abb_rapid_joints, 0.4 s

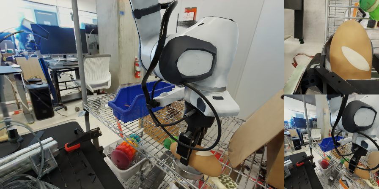R joints 6 34 -12 -125 19 158 57, 537 -80 53, 0 1 -100, 98 19 0, 81. Camera 226 -239 352, 58 74 -35, 80 -60 4
MoveAbsJ [5.5,34.1,-12.1,-125.5,18.5,158.0,57.2], vmax, fine, tool0;
g_MoveTo 80.6;

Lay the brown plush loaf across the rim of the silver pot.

MoveAbsJ [6.5,31.4,-13.3,-126.6,17.6,156.3,57.7], vmax, fine, tool0;
g_MoveTo 79.9;
